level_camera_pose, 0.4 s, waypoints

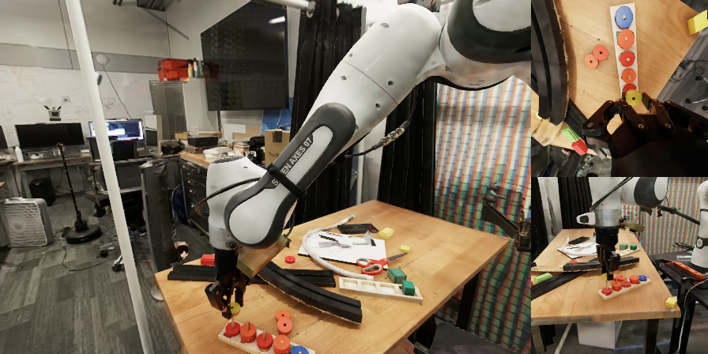R -83 432 496, -1 100 -1, -54 -1 -84, 35. Camera 512, -1 25 97, 100 2 0
R479608374499600499446499416035

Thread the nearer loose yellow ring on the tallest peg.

R479608374500600500446500416000
